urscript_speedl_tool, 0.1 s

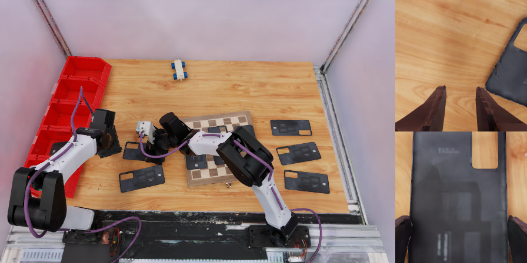R -174 973 461, -84 53 7, 9 0 100, 76. L -301 941 444, -13 89 43, 95 -2 32, 23. Camera 992, 1 87 49, 100 -1 0

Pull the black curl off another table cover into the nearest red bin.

speedl(in_tool([0.009, 0.002, -0.002, -0.02, 0.04, -0.01]), a=5) # right
rq_move(63) # right
speedl(in_tool([-0.014, 0.016, 0.015, -0.12, 0.05, 0.25]), a=5) # left
rq_move(193) # left
